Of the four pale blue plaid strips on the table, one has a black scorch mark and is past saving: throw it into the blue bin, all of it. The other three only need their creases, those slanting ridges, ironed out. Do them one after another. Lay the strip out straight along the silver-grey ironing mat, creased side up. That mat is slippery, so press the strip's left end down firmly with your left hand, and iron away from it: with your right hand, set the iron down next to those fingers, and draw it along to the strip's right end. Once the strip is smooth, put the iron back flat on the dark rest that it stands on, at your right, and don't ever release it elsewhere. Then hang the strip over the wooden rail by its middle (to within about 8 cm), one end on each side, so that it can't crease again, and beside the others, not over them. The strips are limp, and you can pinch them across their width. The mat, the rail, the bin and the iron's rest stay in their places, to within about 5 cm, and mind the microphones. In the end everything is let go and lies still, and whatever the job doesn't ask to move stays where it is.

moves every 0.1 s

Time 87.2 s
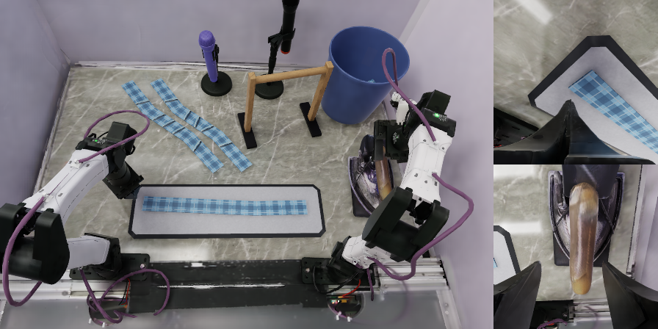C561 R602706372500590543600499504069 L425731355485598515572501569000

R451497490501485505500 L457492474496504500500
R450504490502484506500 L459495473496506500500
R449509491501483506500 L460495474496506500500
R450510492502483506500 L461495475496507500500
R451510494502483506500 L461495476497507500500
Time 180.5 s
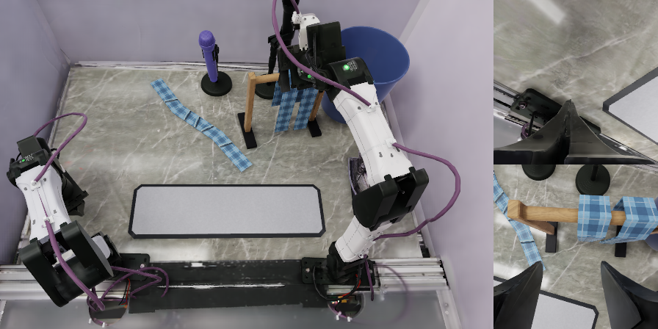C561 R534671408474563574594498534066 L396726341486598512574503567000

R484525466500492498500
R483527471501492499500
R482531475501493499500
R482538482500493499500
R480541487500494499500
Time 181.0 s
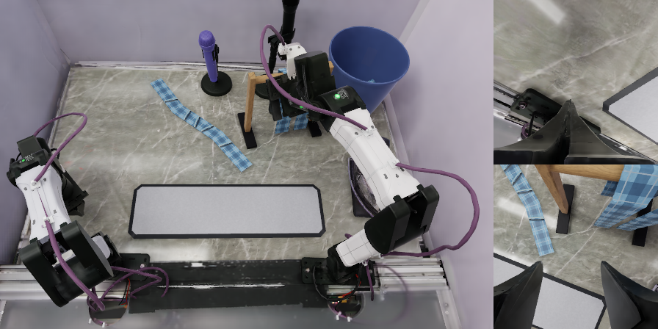C561 R528682396468565569590498543066 L396726341486598512574503567000

R481544494501494499500
R481544497501494499500
R482543499501495500500
R481541499502495500500
R480544499502494500500
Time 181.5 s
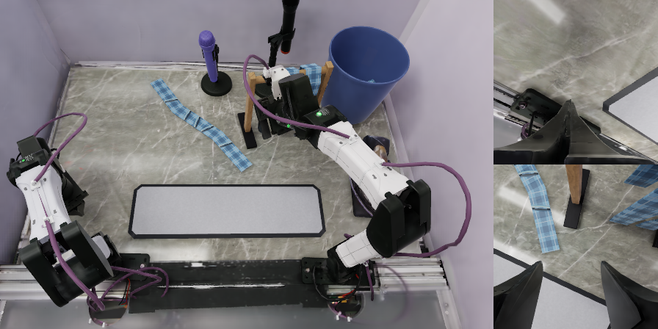C561 R522698393465567565587498549066 L396726341486598512574503567000

R479547498501494500500
R480549499500494499500
R479552499499494499500
R479555498498493499500
R480556496498493499500
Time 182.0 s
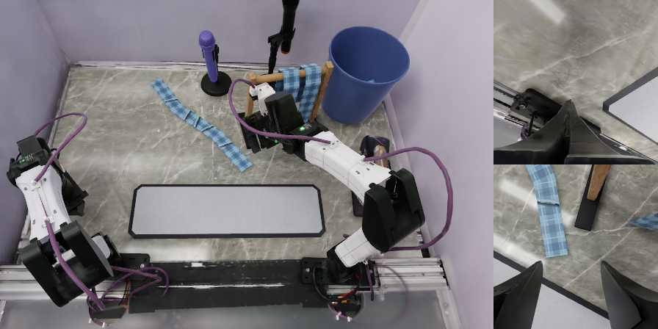C561 R516713392462568562584498554066 L396726341486598512574503567000

R480555495499493499500
R480551495499493499500
R484540496500494499500
R487536496500494500500
R489532496500494500500
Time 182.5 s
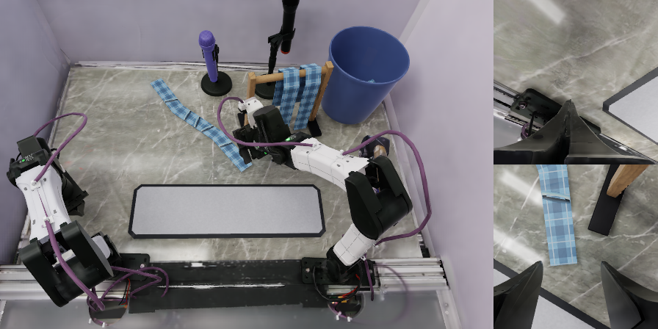C561 R510726391459569560581498558066 L396726341486598512574503567000

R490533494499494499500
R491534492498494498500
R494529491498495498500
R496527491498495498500
R497525492498496498500
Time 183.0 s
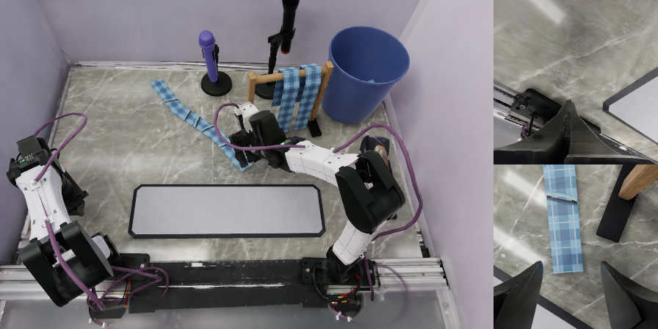C561 R507731392457569559580499560066 L396726341486598512574503567000

R496526492498495498500
R497528490498495497500
R497528489497495497500
R498527489498495497500
R499524490498496497500
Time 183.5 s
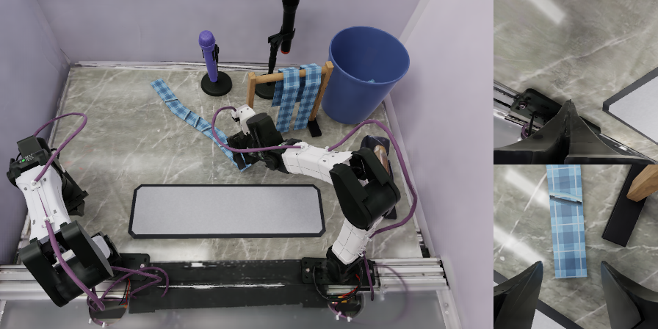C561 R506734391456569558579499561066 L396726341486598512574503567000

R500521491498496497500
R501519491498497497500
R502519491498497497500
R502518491498497497500
R502518491498497497500
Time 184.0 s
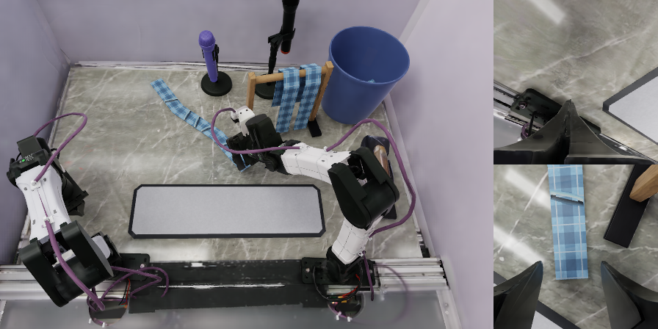C561 R505735391456569557578498562066 L396726341486598512574503567000

R502517491498497497500
R501512494498498498500
R500504498
hold
R499497501
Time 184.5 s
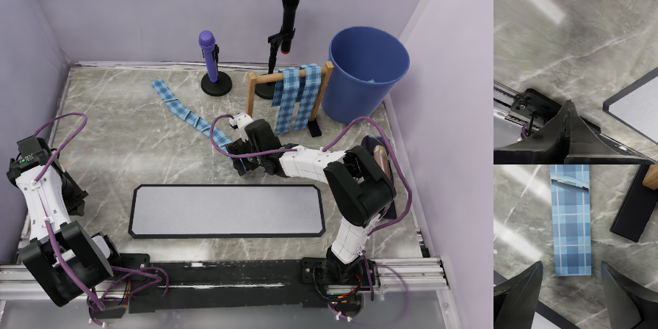C561 R506740389456571555577498564066 L396726341486598512574503567000

R500498501
hold
hold
hold
R500498501
R500498501
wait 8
R500504500500499501500
R500507501500498501500
R500508500
R499512500
R501515499
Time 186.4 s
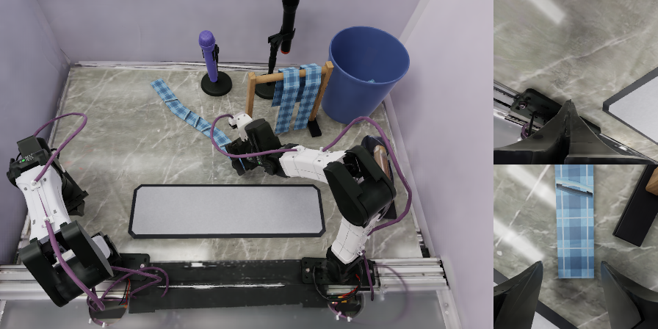C561 R504739389454570555576499565066 L396726341486598512574503567000

R502519498
R504521497
R504521497
R504518498
R503514498
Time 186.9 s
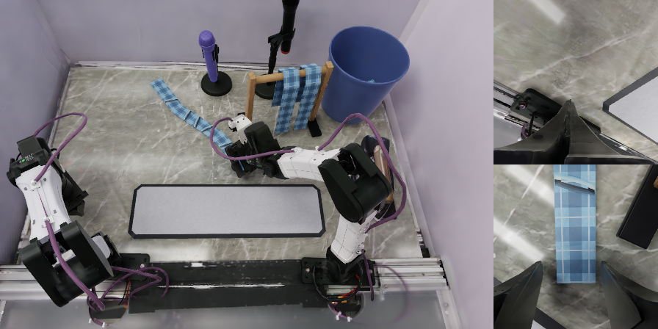C561 R504743389454570554576499565066 L396726341486598512574503567000

R503511498
R504510497
R504511497
R504511497
R504510497
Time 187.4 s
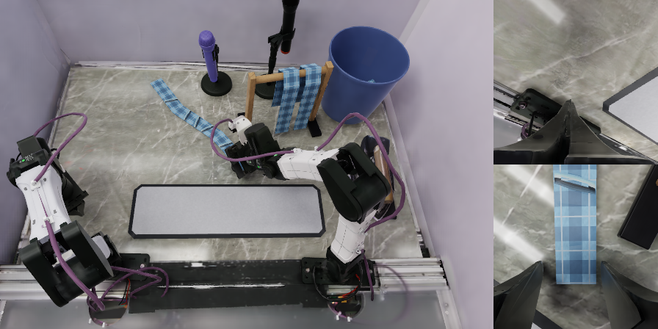C561 R505744389454570554576499566066 L396726341486598512574503567000

R503507498
R502504499
R502503499
R502503499
R502503498
R502503498
R502503498
R502503498
R502503498
R502503498
R502503498
R502503498
R502503498
R502503498
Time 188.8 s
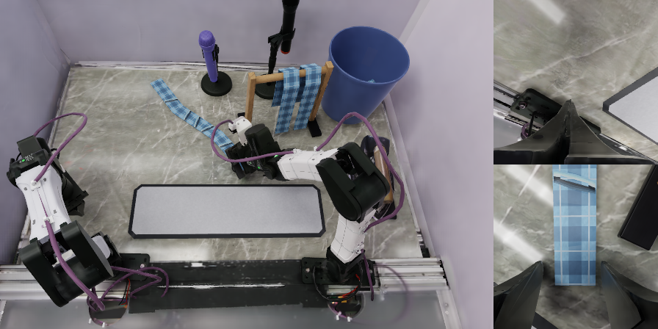C561 R505744389454570555575499566066 L396726341486598512574503567000

R502503498499500499462
R502503498499500499462
R501503497499500499472
R499503496499499499485
R499502496499499499485
R499502496499499499485
R499502496
R500502497
R500502497
R500503497
R500502497
R500502497
R500502497
R500502497
R499493496499498501490
R498483496500497502490
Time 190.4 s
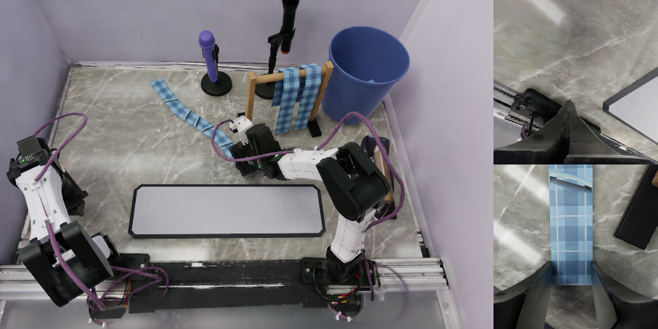C561 R505745390454570555575498566044 L396726341486598512574503567000

R491461491501493506490
R485439487503489509490
R473421483506487513490
R472426493509489513490
R463421494511489515490
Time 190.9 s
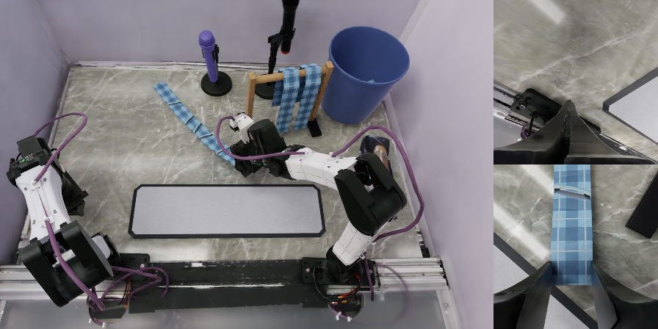C561 R503734383446569549570504572044 L396726341486598512574503567000

R454420489511488515490
R461431491510490513490
R456420488512489516490
R469433496511493514490
R463425491511492516490
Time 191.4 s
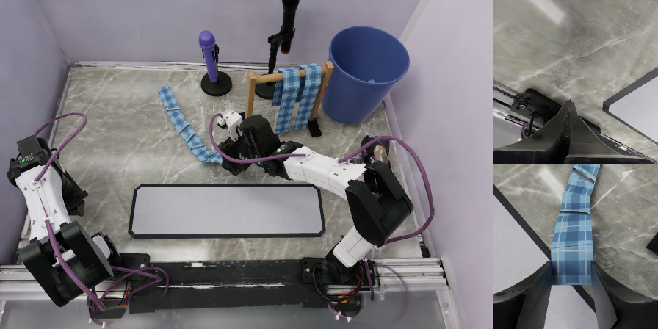C561 R493722378437563544561505579044 L396726341486598512574503567000

R469434495510494515490
R461422489510492517490
R468429493510494516490
R462418488511492518490
R470428491510494516490
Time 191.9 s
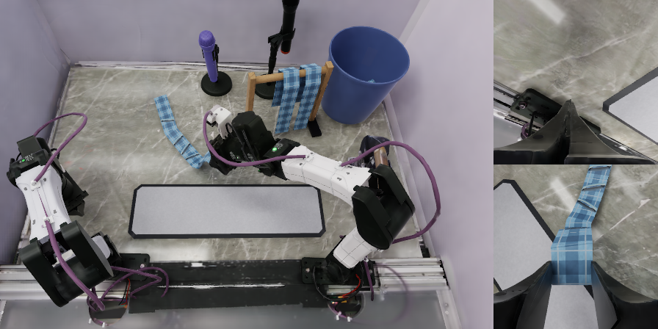C561 R484711373429557541553506584044 L396726341486598512574503567000

R464418486510492518490
R471428490509494517490
R465418485510492519490
R473428489509494517490
R466416484510492519490
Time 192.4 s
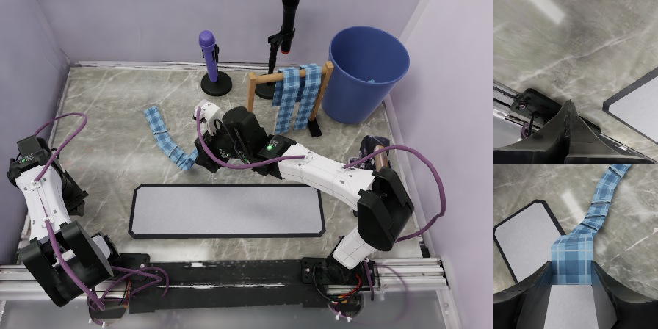C561 R475700369422550537546507588044 L396726341486598512574503567000

R473426488509494517490
R466417482509492519490
R474430486508493516490
R468422481508491518490
R462417477508490519490
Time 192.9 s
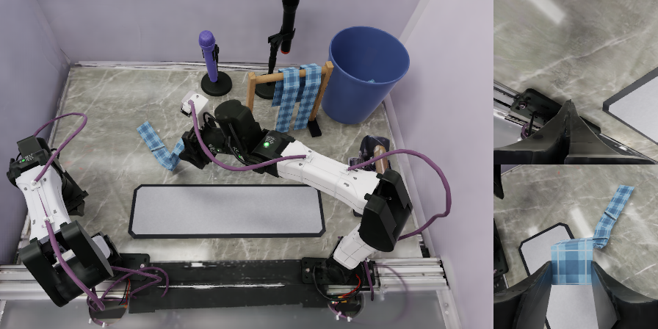C561 R466685364414540532538507592044 L396726341486598512574503567000

R468428481507492516490
R464423477507490517490
R466424477507490518490
R472433482506492516490
R470428477507490518490
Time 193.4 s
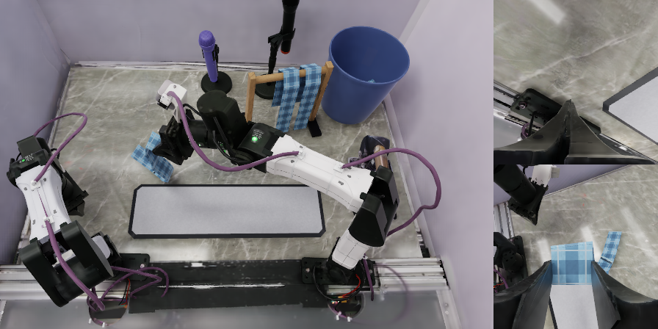C561 R453669358408530524527506596044 L396726341486598512574503567000

R471426477507489518490
R477432482507491517490
R476429478507490518490
R478430477507489519490
R472422475508487521490
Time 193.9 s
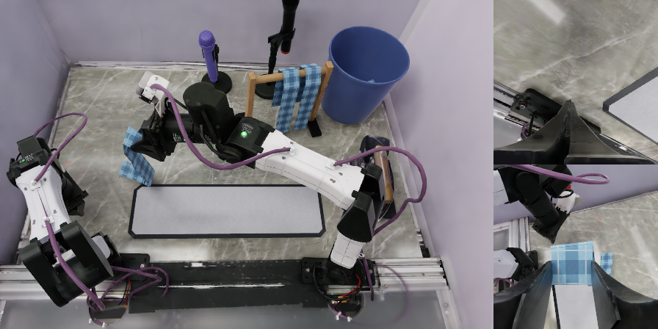C561 R443657353403520515516505599044 L396726341486598512574503567000

R480432478507489519490
R481430477508489520490
R482428476508488521490
R485429480508490520490
R494436478508491519490
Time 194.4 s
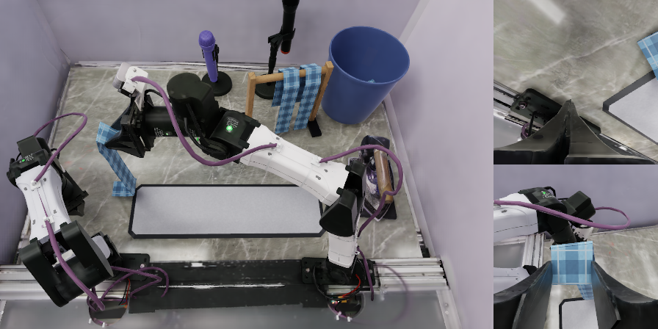C561 R435648348401511504504503600044 L396726341486598512574503567000

R504445477507492516490
R518459481507494513490
R529471485507495510490
R539481488506496508490
R544478491507497508490
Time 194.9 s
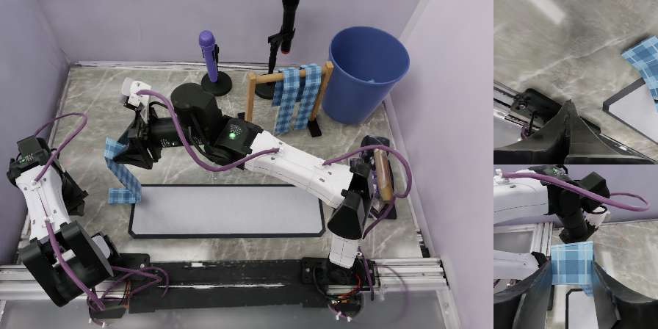C561 R439656344401516498498506600044 L396726341486598512574503567000

R545472495509498510490
R544473497510499510490
R542478496510498508490
R540483496510498507490
R539486497509497506490
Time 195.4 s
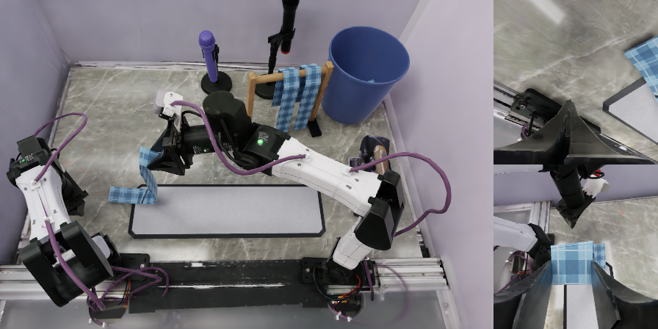C561 R454664344402522498499505600044 L396726341486598512574503567000

R539491497509497505490
R538492497509497505490
R538494497509497504490
R538496496509497504490
R537497497508497503490
